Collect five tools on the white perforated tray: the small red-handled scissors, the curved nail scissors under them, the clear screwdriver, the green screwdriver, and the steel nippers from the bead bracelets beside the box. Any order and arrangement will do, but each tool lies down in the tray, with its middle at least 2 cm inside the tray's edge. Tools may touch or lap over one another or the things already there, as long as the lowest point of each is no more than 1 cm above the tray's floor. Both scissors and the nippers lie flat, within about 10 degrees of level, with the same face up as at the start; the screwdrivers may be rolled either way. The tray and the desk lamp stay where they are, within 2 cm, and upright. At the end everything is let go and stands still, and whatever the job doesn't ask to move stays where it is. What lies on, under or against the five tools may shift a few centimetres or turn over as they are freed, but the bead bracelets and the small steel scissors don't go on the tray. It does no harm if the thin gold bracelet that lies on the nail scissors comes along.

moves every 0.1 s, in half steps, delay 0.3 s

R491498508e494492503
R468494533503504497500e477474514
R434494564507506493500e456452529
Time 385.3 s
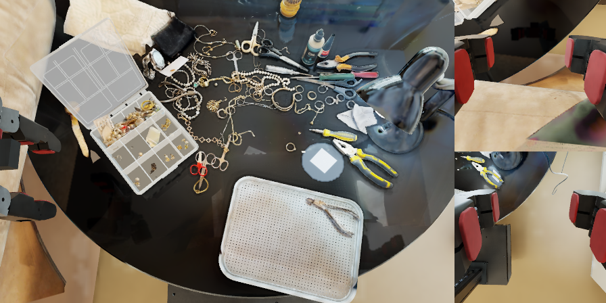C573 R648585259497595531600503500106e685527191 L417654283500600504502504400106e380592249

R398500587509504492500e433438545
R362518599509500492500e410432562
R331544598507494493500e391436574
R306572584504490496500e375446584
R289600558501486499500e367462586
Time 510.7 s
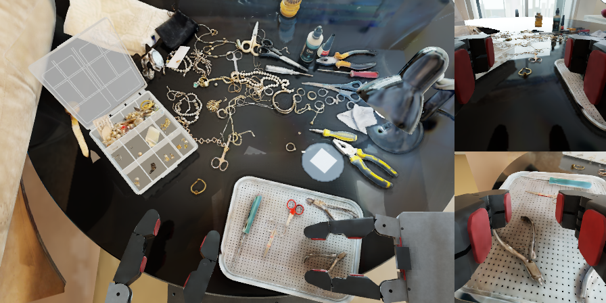C573 R551680249408538504505501600079e694586226 L483664260531517594595505468106e387626135

R501454501
R500454503e501456499
R500472503e498470504
R501494504
hold
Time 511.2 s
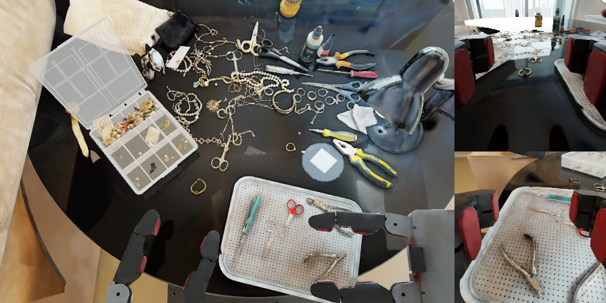C573 R551669248407537504505501600106e696578224 L483664260531517594595505468106e387626135

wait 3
R497500503e500504500
R491500514503500503500e497514506
R482498528506500506500e493526513
R474496542505502509500e490536515
R466494554508502511500e487548518
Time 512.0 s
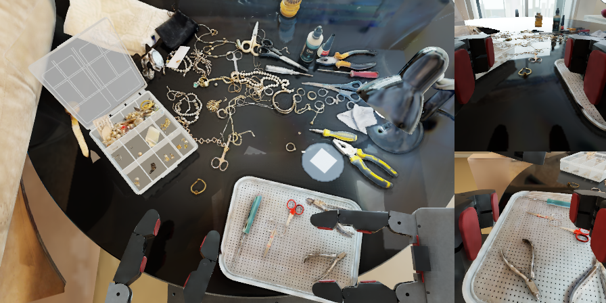C573 R551666249407537504505501600106e696576224 L483664260531517594595505468106e387626135

R462494564510504513500e483560517
R460492577508508514500e480568514
R462492584508510517500e477576508
R467492593508514517500e475582499
R477496594505518517500e475582491
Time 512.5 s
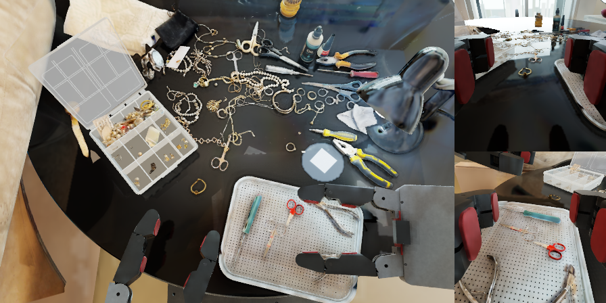C573 R544665262405529509508495600106e693586228 L483664260531517594595505468106e387626135

R490502596505520517500e472582485
R502506600504522516500e472580477
R516512595501524513500e472572471
R527520585501524510500e475562468
R532524574501522507500e477554470
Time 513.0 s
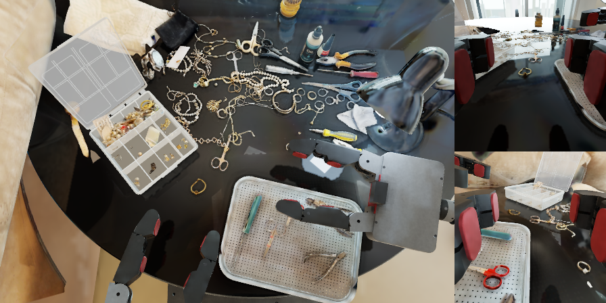C573 R538664291404512526525490596106e686609227 L483664260531517594595505468106e387626135

R534526559498520507500e481544471
R530522540498516504500e486532477
R518514522500508503500e492518486
R507508507e496508496
hold
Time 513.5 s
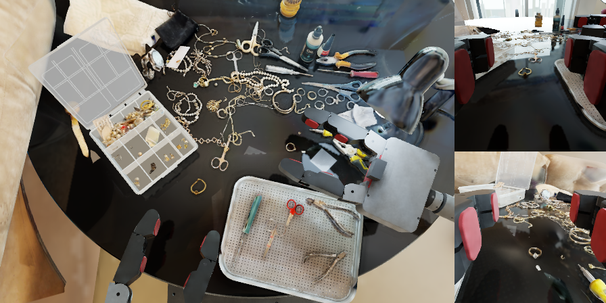C573 R545670311411505545545492589106e680623220 L483664260531517594595505468106e387626135

hold
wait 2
R494502523499504499500e493506504
R479510582496512496500e467522521
R463516644493522496500e436538540
R454510674489530497500e413542551
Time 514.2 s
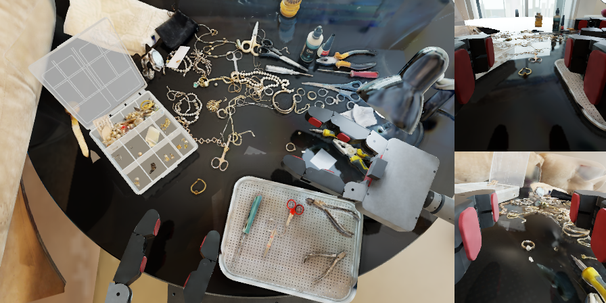C573 R547672313412504548547493588106e677626219 L483664260531517594595505468106e387626135

R456506670483532500500e404536550
R462504636483526502500e413526542
R473498581489516503500e441514529
R487498529494506500500e477504511
R497502506
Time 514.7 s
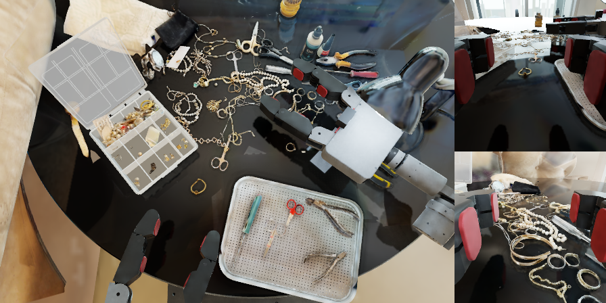C573 R537674351425512565566500575106e661634228 L483664260531517594595505468106e387626135

hold
hold
hold
hold
R504504504500502500480
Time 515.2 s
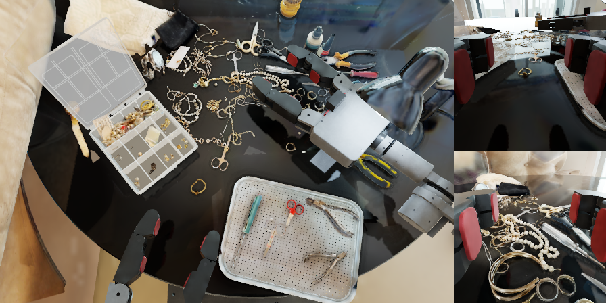C573 R535674358428514568569503572106e654635231 L483664260531517594595505468106e387626135

R508508509497504500480
R511510514496504498489
R515510519497504497490
R512508516497504497500
R514508517497504497488
R517510520497504497500
R517508520499504499500
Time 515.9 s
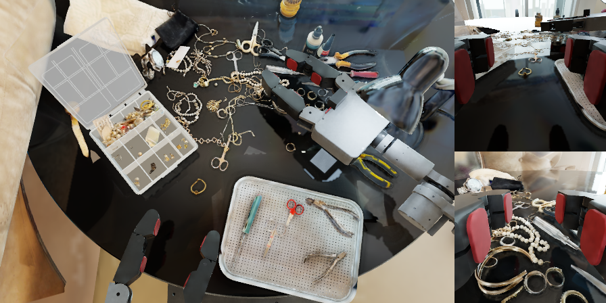C573 R538677361431517570572503570064e654635231 L483664260531517594595505468106e387626135

R511504514
R510504513499504499507
R512508516496504498500
R508518509
R504522504500502500510
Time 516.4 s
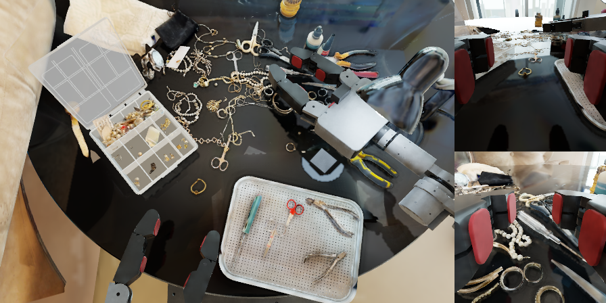C573 R542679366434520572574503567060e653635233 L483664260531517594595505468106e387626135

R501522501
R499518499500500500493
R497510497500500500485
R494504497
R496502496500500500478
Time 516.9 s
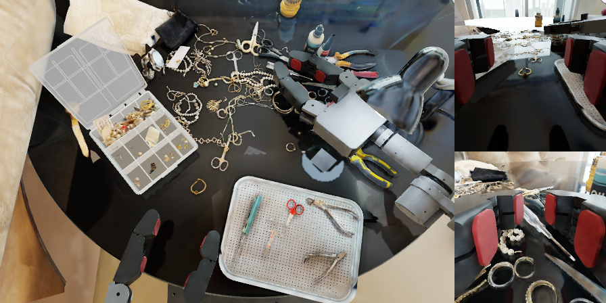C573 R543683368435521573575504566037e651636233 L483664260531517594595505468106e387626135

R497502497500500500474
R499498499
R500496500
R499490499
R497484497503500503498
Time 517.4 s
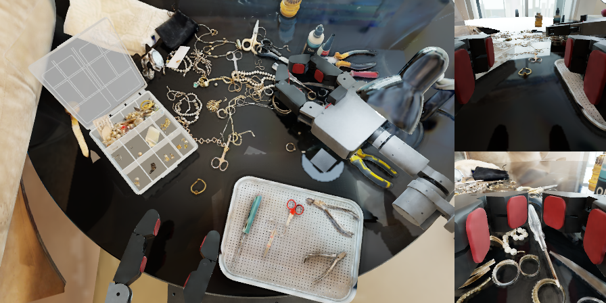C573 R542683367435520573575504566003e650636232 L483664260531517594595505468106e387626135

R497478497506500503498
R494470494506500503498
R496470493504500504498
R497468494504500504498
R499482499
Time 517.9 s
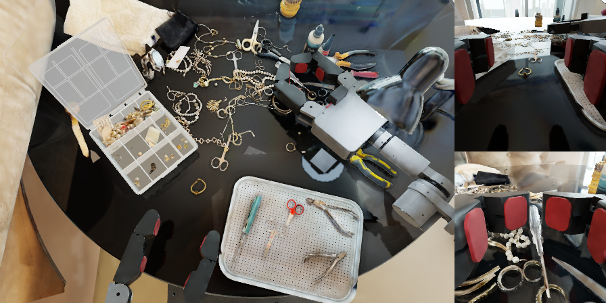C573 R541680366435518574575504566002e650637231 L483664260531517594595505468106e387626135

hold
hold
hold
R490494484501494501498e510494502
R469482441503484506498e532482505
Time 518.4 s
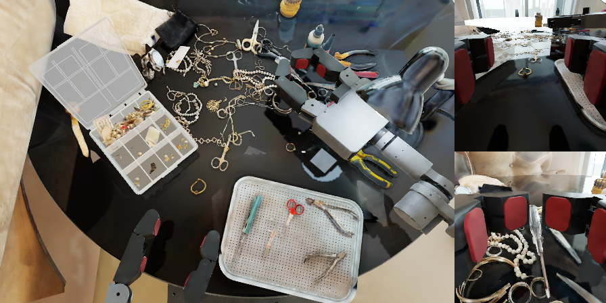C573 R540674365434514574575504566002e652638229 L483664260531517594595505468106e387626135

R453472393501472510498e555468505
R456480356498464513498e569456506
R473484348494466514498e568450504
R493492363490472513498e559454501
R505500412491482508498e537470501
R504498466496492504498e514488500
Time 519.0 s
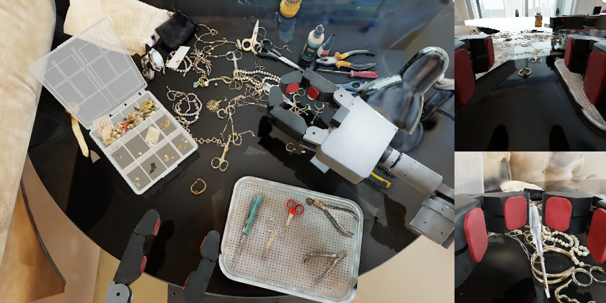C573 R532670344421509560561508579002e661632230 L483664260531517594595505468106e387626135

R500498494
hold
hold
hold
R499500484503498497498e507496499
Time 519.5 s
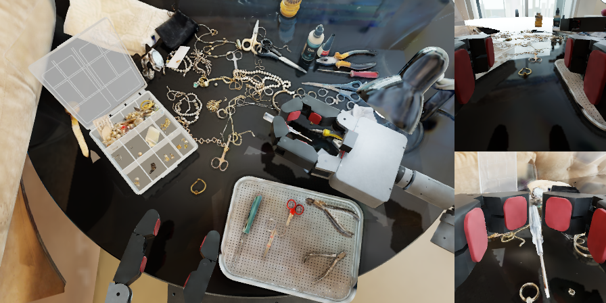C573 R532670325413507548549516586002e670625230 L483664260531517594595505468106e387626135

R494502442507488493498e523480500
R494506390510476487498e541458502
R506512347510468482498e557438498
R521516319510466482498e562426493
R536514310509466483498e563420487
R545506318503470486498e557420481
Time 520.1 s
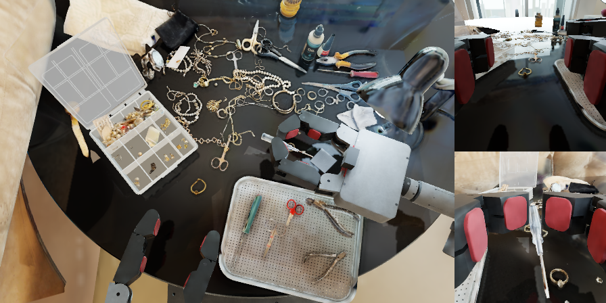C573 R530670312409510540541510591002e674621231 L483664260531517594595505468106e387626135

R549504340500476489498e547430477
R542492379500484494498e536444477
R527496427499492496498e522466485
R508498473e507488496
hold
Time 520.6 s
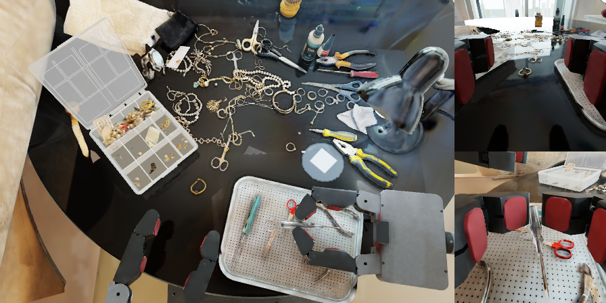C573 R540673261403522512512501599002e690601227 L483664260531517594595505468106e387626135

hold
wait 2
R500512500
R500524500
R500524500
R500524500
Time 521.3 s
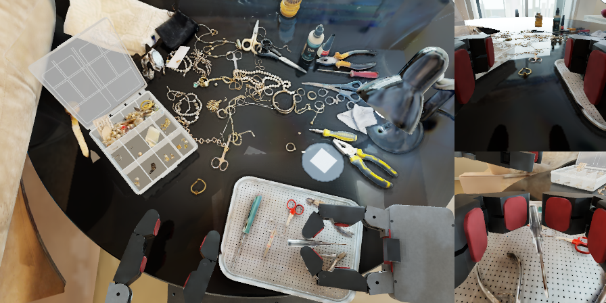C573 R542672255403523509510501599002e692597225 L483664260531517594595505468106e387626135

R500526500500500503498
R499516499
R499512496
R499512499
R500504500500498500540
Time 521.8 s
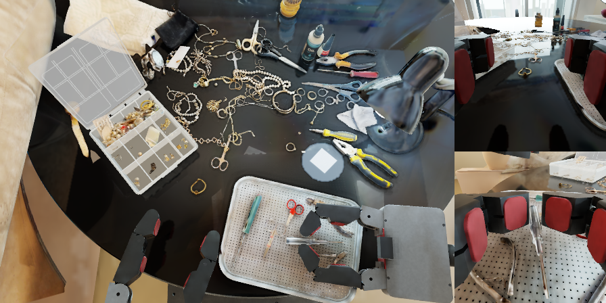C573 R543679255403523510511502599002e690602225 L483664260531517594595505468106e387626135

R500494500500498500540
R499488499500500500540
R500488500500500500540
R501480501500500500540
R500472500500500500528
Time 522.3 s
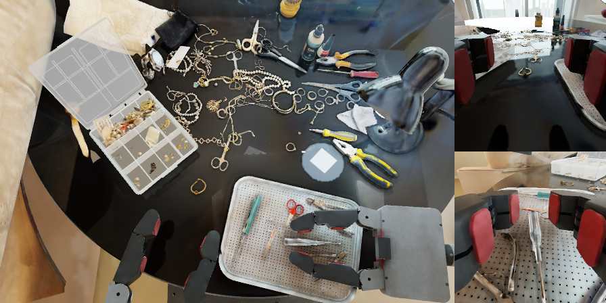C573 R542680255403522509509501600050e690603225 L483664260531517594595505468106e387626135

R500464500500500500517
R501458501
R501454501
R500454500
R501474501
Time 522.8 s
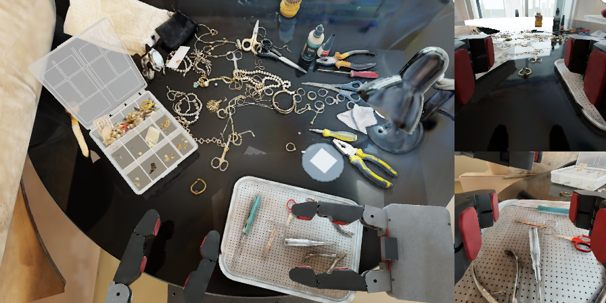C573 R542672255403521509509501600106e692599224 L483664260531517594595505468106e387626135

R501496501
hold
Re498492507
Re500492506
hold
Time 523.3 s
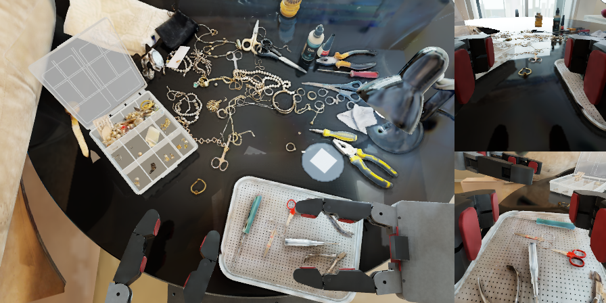C573 R542664255403521509509501600106e694593223 L483664260531517594595505468106e387626135

hold
hold
hold
hold
hold
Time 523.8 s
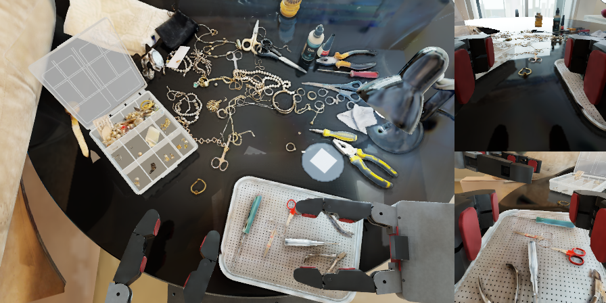C573 R542665255403522509509501600106e694593224 L483664260531517594595505468106e387626135

hold
R504500499e501494501
R517498498499498499500e503482506
R535498499497496497500e504466510
R552498502499494496500e503452514
R569498506499494493500e503440514
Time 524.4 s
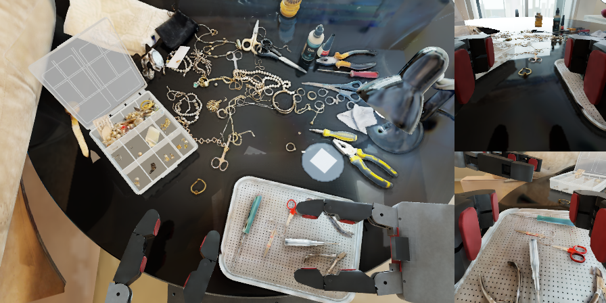C573 R543665255403522509509501600106e694591224 L483664260531517594595505468106e387626135

R586492514499494493500e503432509
R600486520499494490500e503426503
R608480526500498489500e503420497
R610472528502500490500e502422490
R606470523502500490500e500432486
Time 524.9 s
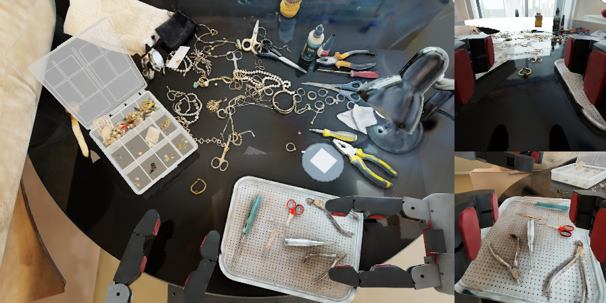C573 R561664257404528503504503600106e695577227 L483664260531517594595505468106e387626135

R590466527503502492500e502442482
R570470518502502493500e500456483
R541480511e500474489
R514490506e500490494
hold
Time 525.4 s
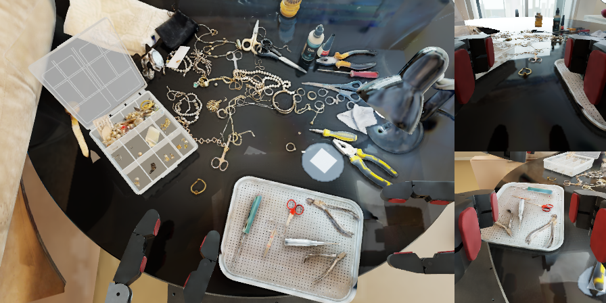C573 R588658263407536504504502600106e695560224 L483664260531517594595505468106e387626135

hold
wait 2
L496500510500498500500e506504500
L482502534500492500500e513516507
L468504562500486503500e522532517
L454502588500482503500e531546529
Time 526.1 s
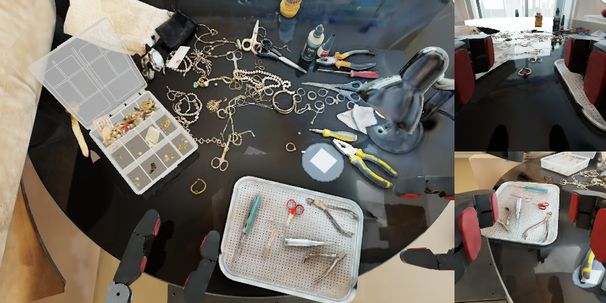C573 R591656264407537504505501600106e695558223 L483664260531517594595505468106e388627135

L450500604501478501500e539556540
L452500612500478500500e548564553
L461494621497480497500e554566565
L481492618494484494500e556564576
L502486612493490493500e559558585
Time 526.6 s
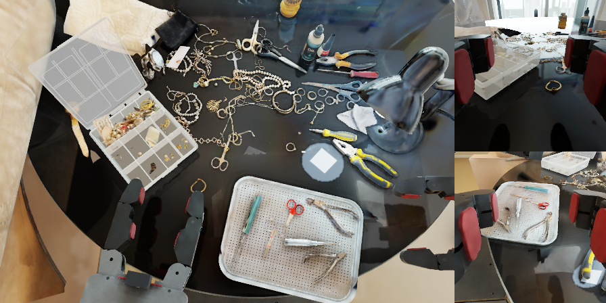C573 R591656264407537504505501600106e695558223 L473665280516518597598507482106e395637142

L526478605493498493500e559552593
L548468596495504491500e557542595
L563462583496508493500e555532592
L572458567497510494500e549522586
L568456548499510493500e540514570
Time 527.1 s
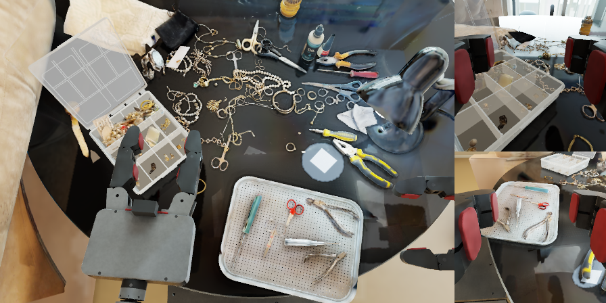C573 R591656264407537504505501600106e695558223 L473661310508522597600502491106e410652162

L556464532499510496500e527506551
L535476519501508499500e515502530
L513492507e504500510
hold
hold
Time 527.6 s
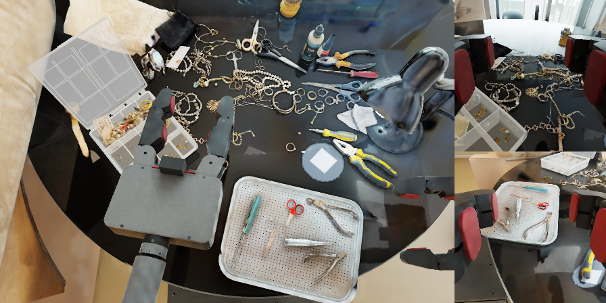C573 R591656264407537504505501600106e695558223 L490650323518523596598497482106e421656181

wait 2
L504504507e508500509
L514516531497498500500e516502534
L524530563494498500500e528500570
L526536594492496500500e535494597
L523544616489492500500e543482617
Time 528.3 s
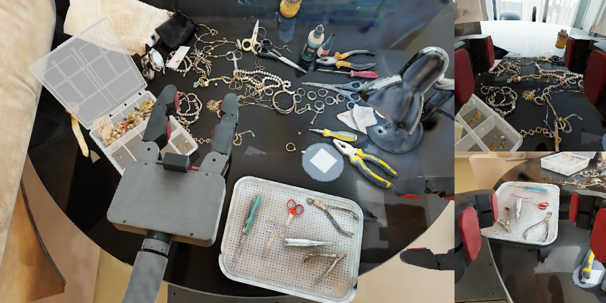C573 R591656264407537504505501600106e695558223 L492651325519523595598497481106e422656184

L514540630487488495500e545468628
L502538632483486491500e544456627
L493526626482484490500e546444620
L491516609482484490500e545438607
L491504589485486490500e536438590
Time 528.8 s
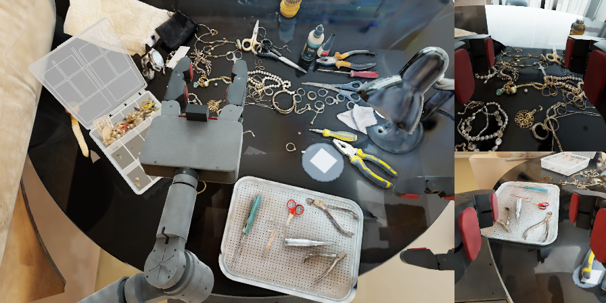C573 R591656264407537504505501600106e695558223 L497662353512533594599494489106e431652210

L497498561489488488500e528450564
L498496535493492493500e516468537
L500494514e508486514
L500498503
hold
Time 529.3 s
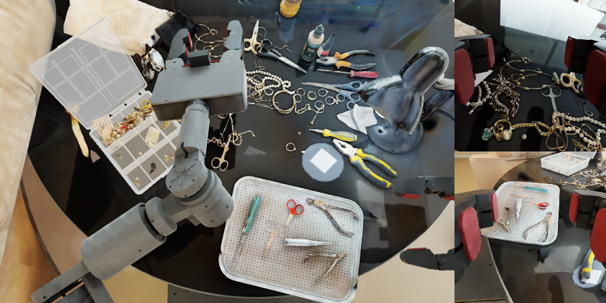C573 R591656264407537504505501600106e695558223 L494665377504545589599484504106e440638233

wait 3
L497502511
L494504523
L492506524e478482529
L494504523e474480531
L492504521
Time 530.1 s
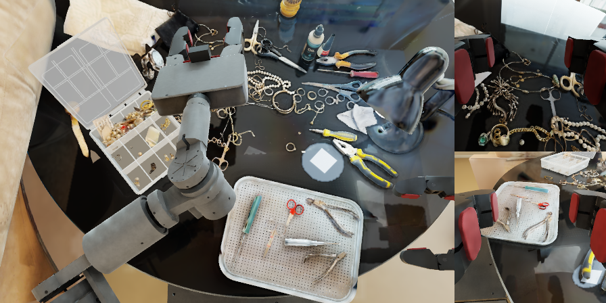C573 R591656264407537504505501600106e695558223 L494666379504546589598483505106e441636236

L494506517
L495506515
L495506515
L495506513e487488515
L497504511e487488515
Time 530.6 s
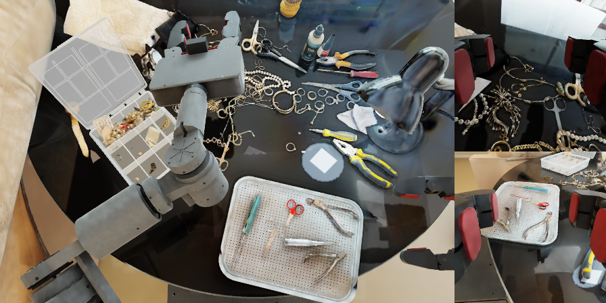C573 R591656264407537504505501600106e695558223 L493667384504546589598483504106e438633241

L497504511
L498504510
L497504508
L497504508
L498502507
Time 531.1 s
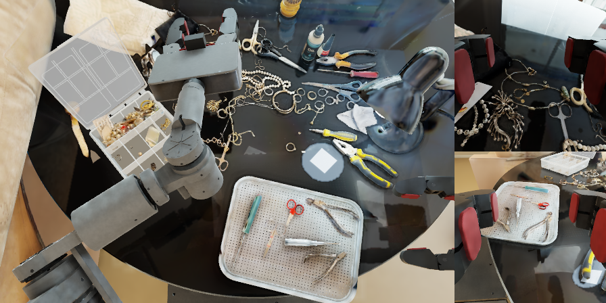C573 R591656264407537504505501600106e695558223 L491669388504546589598483505106e437630243

L500502506
L500502506
L497502506
L498502504
L498502504
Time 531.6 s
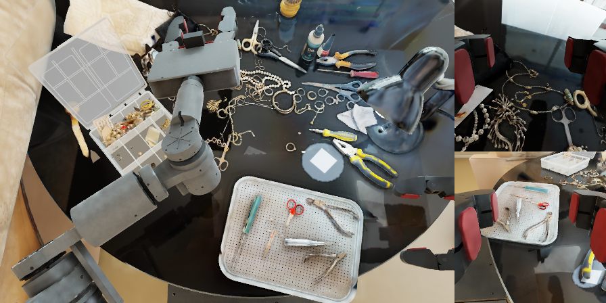C573 R591656264407537504505501600106e695558223 L491670390504546589598483505106e437629244

L498502504e491492508
L498502504e491492508
L498500504
L498502504
L500502506
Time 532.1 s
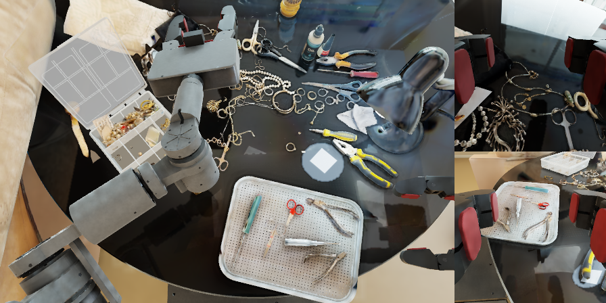C573 R591656264407537504505501600106e695558223 L491670391504546589598483505106e436628245

L501502504
L500500503
L498500504
hold
hold
